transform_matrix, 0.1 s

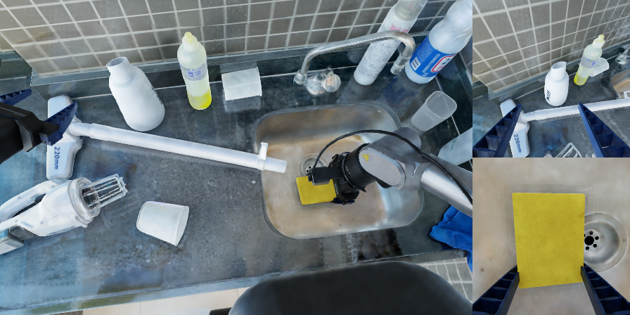R 365 -271 22, 0 20 -98, 100 -1 0, 74. L 459 300 475, 75 -35 -56, -42 -91 0, 79. Camera 152 32 945, 34 -4 -94, -13 -99 0
right matrix: 0.007 1.000 -0.002 0.365 0.979 -0.007 0.202 -0.271 0.202 -0.004 -0.979 0.022; gripper: 0.074
left matrix: 0.508 -0.422 0.751 0.459 -0.233 -0.907 -0.352 0.300 0.829 0.004 -0.559 0.475; gripper: 0.079

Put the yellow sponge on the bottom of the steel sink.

right matrix: -0.001 1.000 0.004 0.365 0.979 0.000 0.202 -0.270 0.202 0.004 -0.979 0.021; gripper: 0.101
left matrix: 0.507 -0.422 0.751 0.459 -0.233 -0.907 -0.352 0.300 0.830 0.003 -0.558 0.475; gripper: 0.080
